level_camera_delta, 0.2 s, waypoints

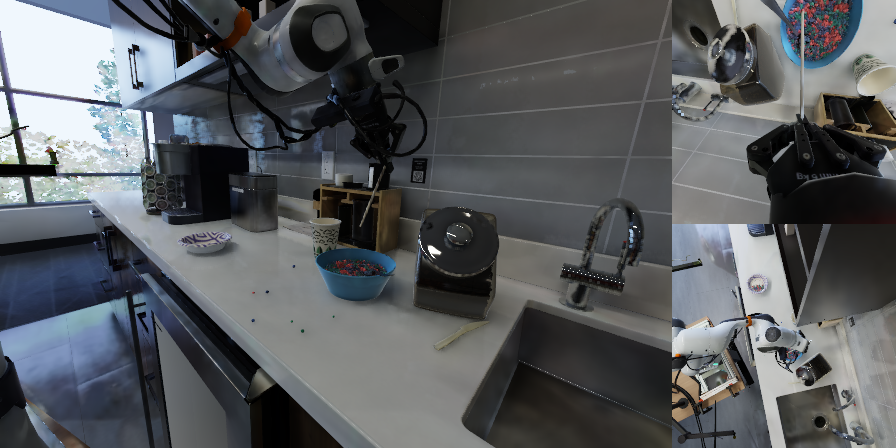R 115 11 615, 44 85 29, -74 16 66, 5. Camera 433, 1 23 97, 100 -3 0

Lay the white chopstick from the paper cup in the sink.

R508504464492489503495
